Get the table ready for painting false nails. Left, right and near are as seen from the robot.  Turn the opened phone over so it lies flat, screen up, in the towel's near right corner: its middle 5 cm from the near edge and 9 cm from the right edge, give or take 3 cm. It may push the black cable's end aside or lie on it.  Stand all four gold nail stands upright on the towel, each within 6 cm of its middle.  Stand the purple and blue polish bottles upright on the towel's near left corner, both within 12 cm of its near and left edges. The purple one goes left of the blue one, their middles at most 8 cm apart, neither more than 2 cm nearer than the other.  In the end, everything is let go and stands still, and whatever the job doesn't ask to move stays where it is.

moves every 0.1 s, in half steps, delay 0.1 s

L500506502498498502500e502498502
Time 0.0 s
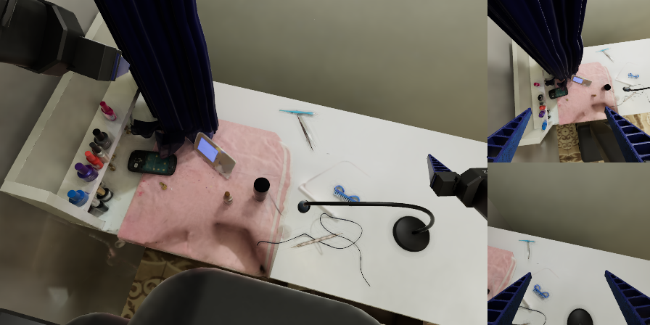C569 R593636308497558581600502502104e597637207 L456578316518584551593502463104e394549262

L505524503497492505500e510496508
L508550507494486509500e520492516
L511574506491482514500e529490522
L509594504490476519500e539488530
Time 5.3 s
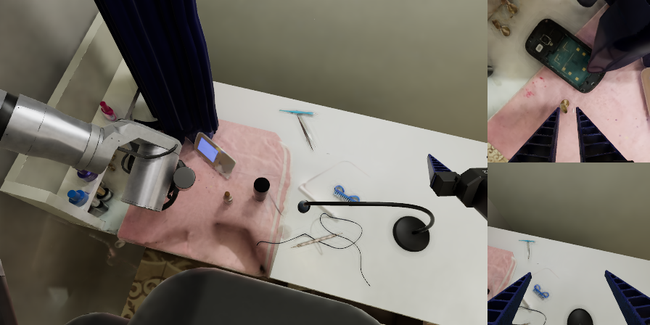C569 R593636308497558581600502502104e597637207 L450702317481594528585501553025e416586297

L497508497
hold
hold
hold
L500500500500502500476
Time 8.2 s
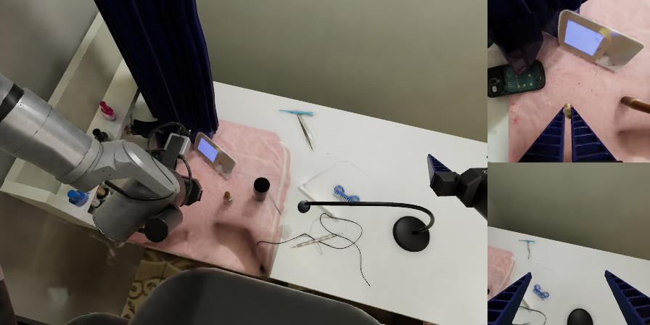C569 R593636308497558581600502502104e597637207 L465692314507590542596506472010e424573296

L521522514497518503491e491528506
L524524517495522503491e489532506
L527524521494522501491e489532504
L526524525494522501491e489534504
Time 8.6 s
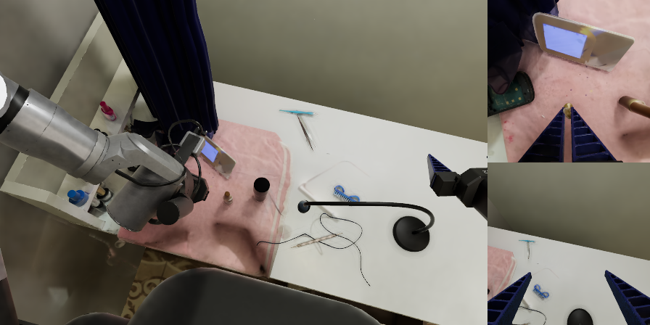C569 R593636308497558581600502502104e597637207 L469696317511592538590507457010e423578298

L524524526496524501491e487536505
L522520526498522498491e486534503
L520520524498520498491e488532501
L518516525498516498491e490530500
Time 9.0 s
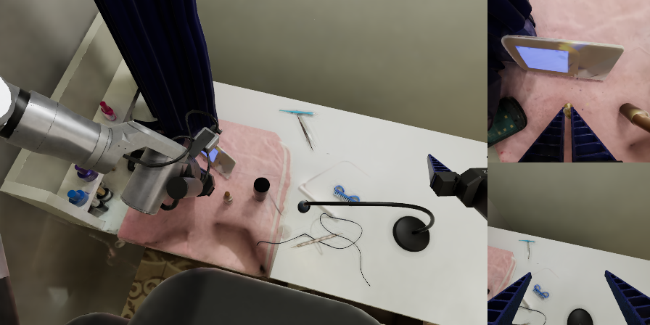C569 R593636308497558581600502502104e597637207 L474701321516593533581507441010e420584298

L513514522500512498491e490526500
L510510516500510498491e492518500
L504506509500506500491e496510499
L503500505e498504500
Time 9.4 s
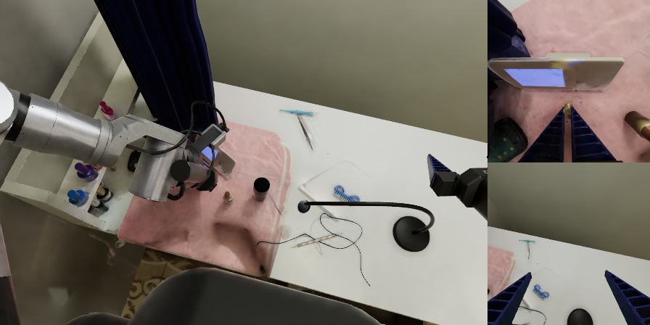C569 R593636308497558581600502502104e597637207 L476703325519593530575506434010e419589298

hold
hold
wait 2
L500500500500500500540
L500500502500500500540
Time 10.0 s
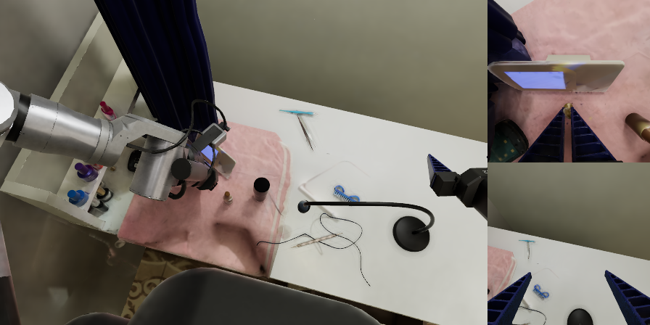C569 R593636308497558581600502502104e597637207 L476703325520593530575506434014e419589298

L500500502500500500540
L500500500500500498532
L500500498500500498519
L500500500500500500508
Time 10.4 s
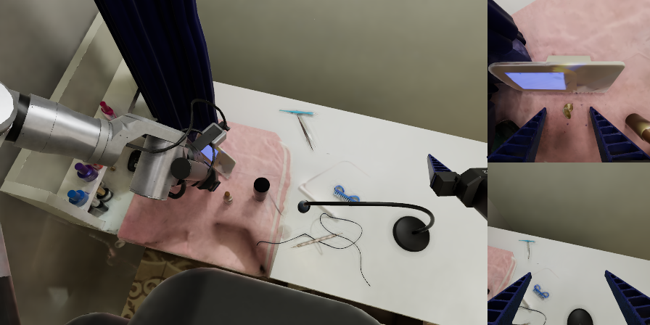C569 R593636308497558581600502502104e597637207 L476703325520593530575506434065e419589298

hold
hold
hold
hold
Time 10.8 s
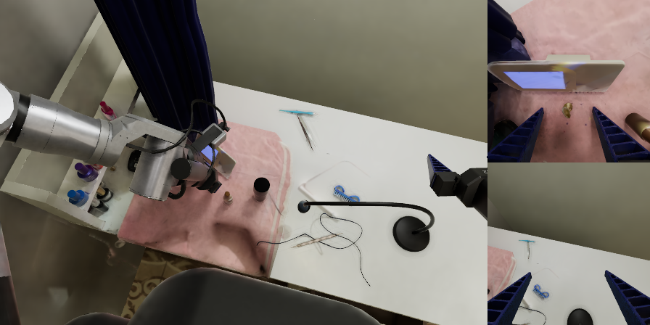C569 R593636308497558581600502502104e597637207 L476703325520593530575505434070e418589298

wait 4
L495498495498502502500e498498498
L484494485497508505500e491492496
L471488471494514509500e482484494
L458486456488518513500e475478489
L453482445486522513500e470476486
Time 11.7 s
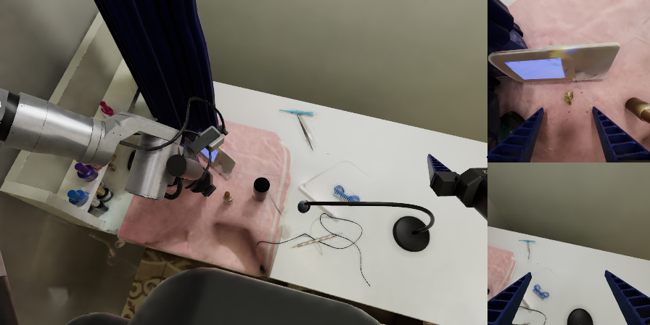C569 R593636308497558581600502502104e597637207 L472701321518595526569507428070e416587297

L452478437486526513500e468474484
L457476434484528512500e468476484
L464478438486524509500e472480485
L473482451489518506500e479486488
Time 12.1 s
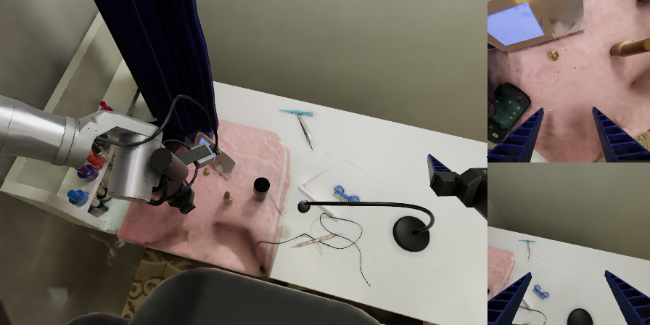C569 R593636308497558581600502502104e597637207 L463697309513598513554504416070e410582294

L484490465493512504500e488490492
L493496485497506503500e495496497
L497500495
hold
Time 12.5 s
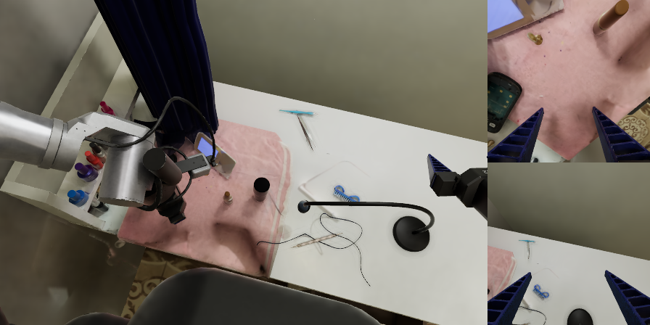C569 R593636308497558581600502502104e597637207 L461695304511599508547502412070e407580293

L497502497
L497502497
L497502497
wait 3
L498502502e500500500
L490504510500506502500e502500502
L480510521501512506500e504500501
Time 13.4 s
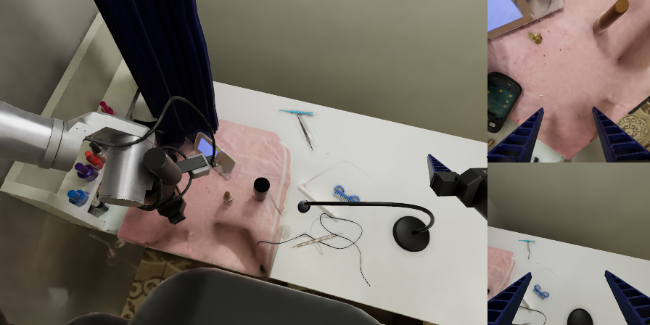C569 R593636308497558581600502502104e597637207 L460695304511599508546502411070e407580293

L470512533502516510500e507500505
L464512541503522512500e511500504
L457512548505526515500e511498506
L452512551505528515500e513498505
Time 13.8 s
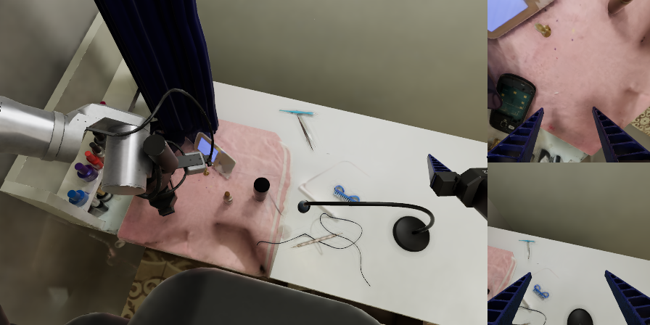C569 R593636308497558581600502502104e597637207 L454697310505600508532506405070e408580293

L448512554503528516500e513498505
L447508556501528516500e513498505
L449504556501528516500e513498505
L450500554503526516500e511498504
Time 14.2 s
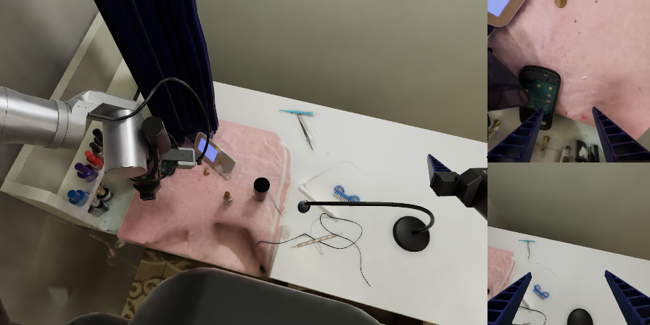C569 R593636308497558581600502502104e597637207 L443699321495599509509509401070e411580294

L455500547503522514500e511498504
L461498539501518512500e509498504
L472498531500514508500e507498503
L484496520501508506500e504498501
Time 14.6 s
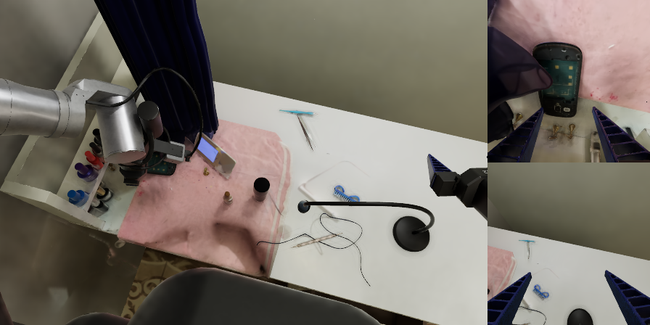C569 R593636308497558581600502502104e597637207 L435700329488599511493510401070e413580295

L494498509e502498502
L499498504
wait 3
L497512507498502500500e507510505
L495536513495502503500e519530512
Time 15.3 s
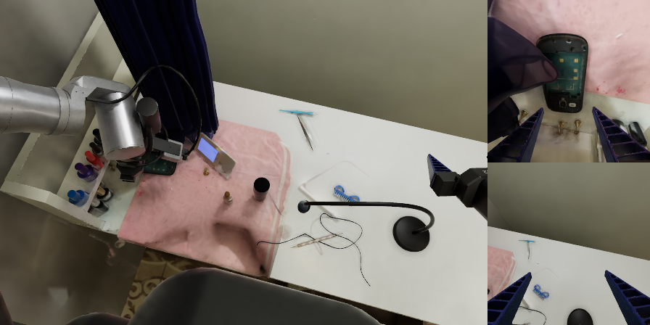C569 R593636308497558581600502502104e597637207 L433699331486598511490510401070e414580296

L494544511495500505500e521538514
L499526506e512522508
L500506502
hold
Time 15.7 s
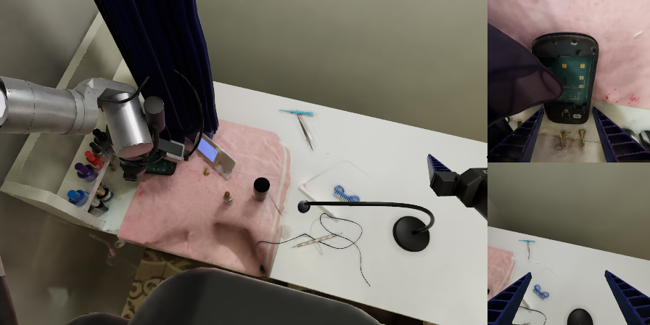C569 R593636308497558581600502502104e597637207 L432705333484598509489507401070e417585297

hold
hold
L502500500500500498460
L502500500500500498460
L502500500500500500460
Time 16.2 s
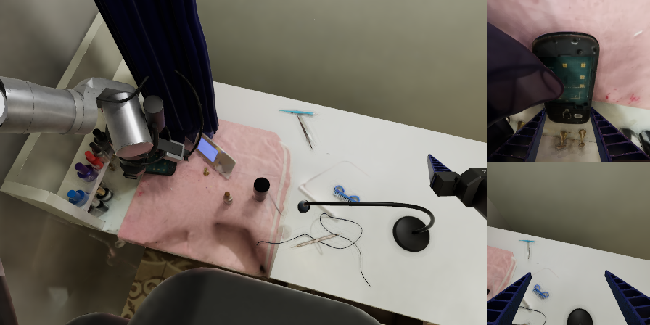C569 R593636308497558581600502502104e597637207 L432705333484598509489507401061e416585297

L502500500500500500460
L500500500500500500460
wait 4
L501496494500502500490e496494499
L505484474498510500490e489480494
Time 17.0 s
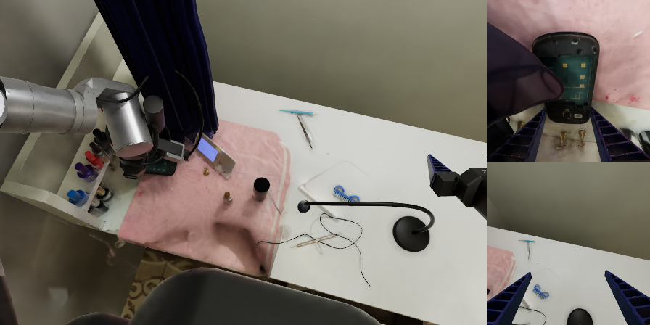C569 R593636308497558581600502502104e597637207 L432705332485598509489507401061e416584297

L510468453498520500490e479464488
L513458436498526500490e473456481
L516456431500528500490e471456480
L517462437500526498490e475464481
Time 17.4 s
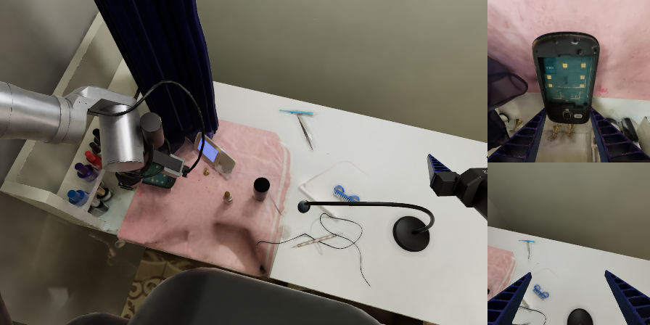C569 R593636308497558581600502502104e597637207 L435699323486598511474507404061e412579295

L513476456500516498490e484476485
L504490481e492490493
L497498497
L496498501
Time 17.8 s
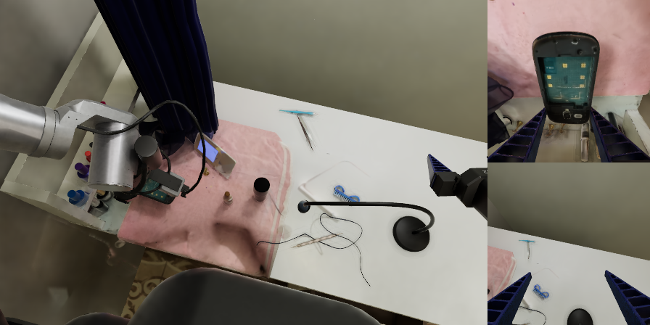C569 R593636308497558581600502502104e597637207 L437695316488599512465507406061e409575292

hold
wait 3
L515514483498506502490e519508510
L548542439495518505490e558528531
L575566394491526506490e589550542
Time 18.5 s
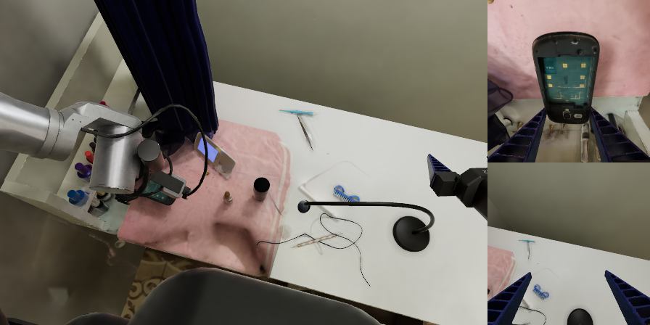C569 R593636308497558581600502502104e597637207 L440696314487598512463507408061e412576294

L566556398490524502490e577548533
L529526447494512501490e535524513
L506506489
L500500500
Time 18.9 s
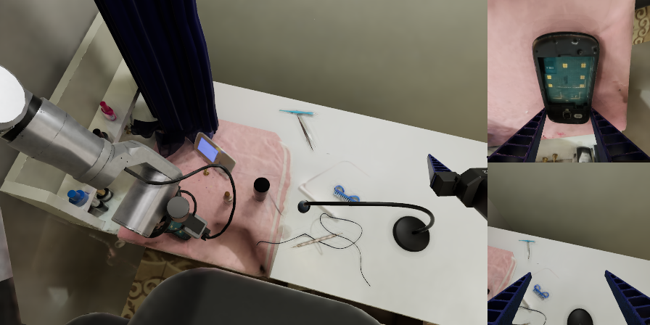C569 R593636308497558581600502502104e597637207 L449705299487599510451502413061e424582299

hold
hold
hold
L500502498500498500525
L500502498500498500525
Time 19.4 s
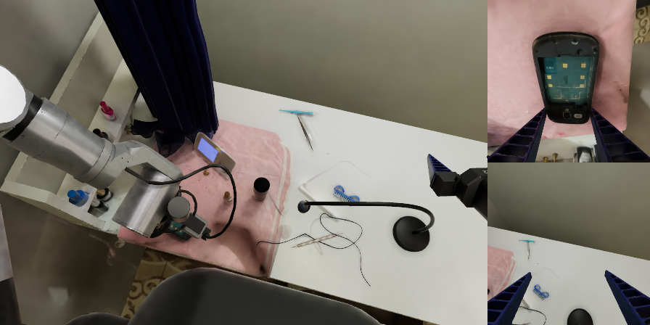C569 R593636308497558581600502502104e597637207 L449705299487599510452502413062e424582299

L500500500500500500521
L500500500500500500505
hold
hold
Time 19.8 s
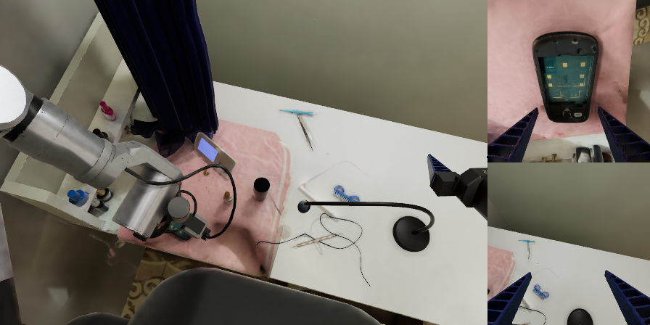C569 R593636308497558581600502502104e597637207 L449705299486599510452502412085e424582299

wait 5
L500498502e500498500
L498496502502496500500e500494498
L497492507504490499500e500490498
L493488508506486499500e500486498
L492486510508482498500e501480496
L490482510510478498500e503476495
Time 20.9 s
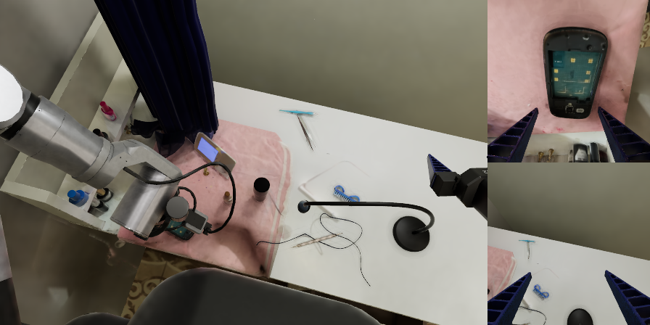C569 R593636308497558581600502502104e597637207 L449703300487598512460506409085e424580298

L488478513511474496500e503472493
L487476515513472495500e502470491
L485474516513468495500e502470491
L485472516515466495500e502468491
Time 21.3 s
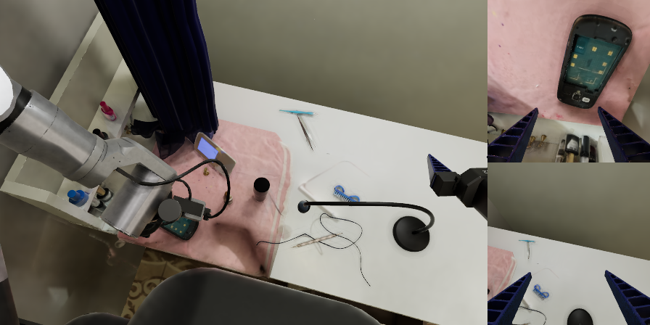C569 R593636308497558581600502502104e597637207 L447699303487597518479515403085e424575297

L485470517515464493500e502466489
L484468514515464493500e501464487
L485466516516462490500e501464485
L483466514516460490500e501464485
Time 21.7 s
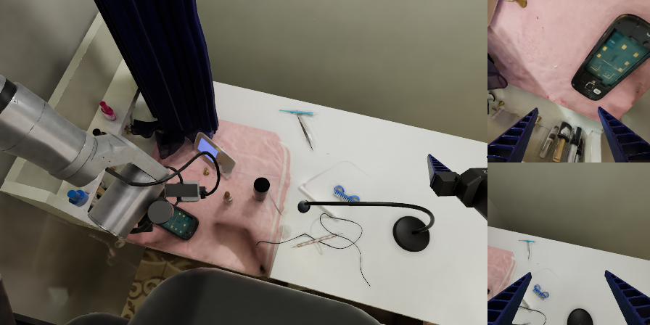C569 R593636308497558581600502502104e597637207 L444693306487596525508526404085e425568295

L482468512516460490500e501464484
L486468511516462488500e501466484
L486468509516462486500e498466482
L486468509516462486500e498468480
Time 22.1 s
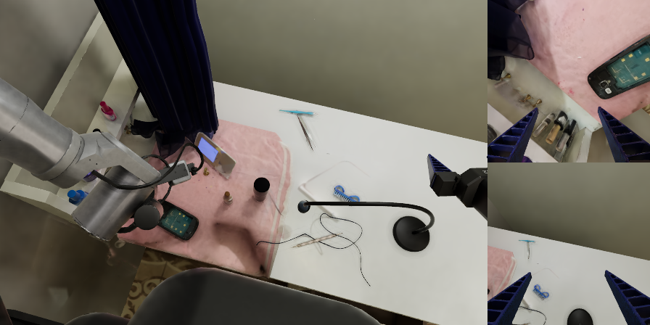C569 R593636308497558581600502502104e597637207 L442686309486593533538536414085e425561292

L487470505514464487500e498470482
L489472504512466487500e498472482
L489476504512468487500e496476482
L489478504512472489500e497478484
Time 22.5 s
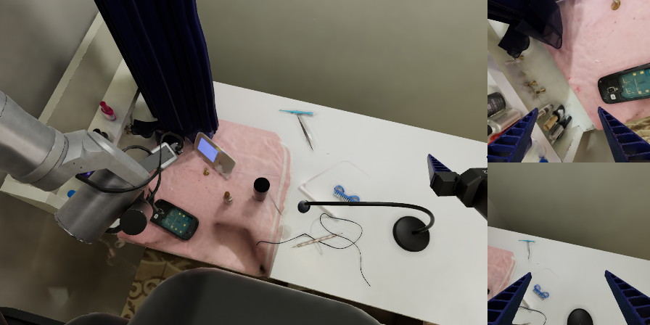C569 R593636308497558581600502502104e597637207 L439680311486591538562538432085e425555288

L490480500508476490500e497482486
L492482502506478491500e497482486
L494486501507482492500e498488490
L494490499505488495500e499492494
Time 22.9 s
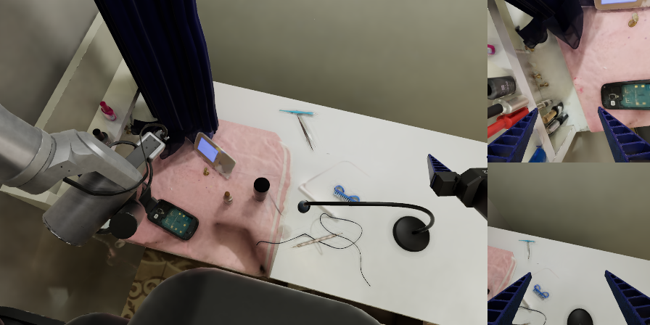C569 R593636308497558581600502502104e597637207 L438676311486590542576537446085e424552285

L496496499502494498500e499496496
Le500498498
hold
hold
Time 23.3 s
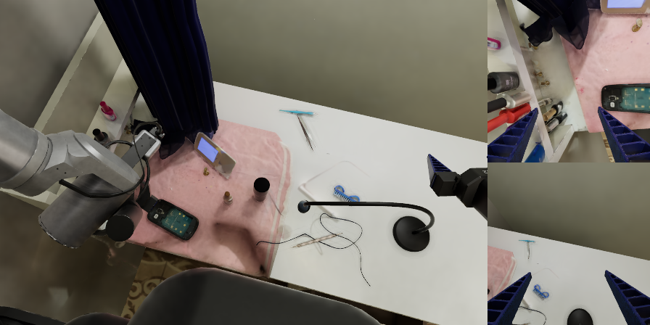C569 R593636308497558581600502502104e596637208 L438675311486589542578536450085e424551284

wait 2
R497502503e500500502
R488506509500498500500e499502504
R474510520500494502500e496502511
R458514532501492504500e496504517
R445522538501492504500e493506524
